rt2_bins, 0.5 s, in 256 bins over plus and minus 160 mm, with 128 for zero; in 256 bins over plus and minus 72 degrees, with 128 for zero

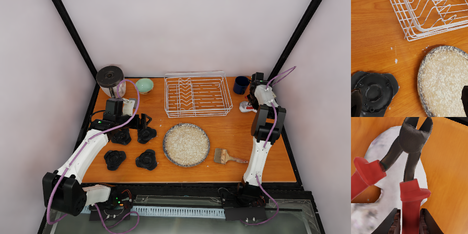R 485 -475 62, 17 -40 -90, -95 -32 -4, 14. L 329 158 199, 54 -50 -68, -35 -87 36, 89. Camera -155 -12 967, 54 1 -84, -1 -100 -2

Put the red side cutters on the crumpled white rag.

0 128 124 117 128 130 132 255 128 128 128 128 128 128 0
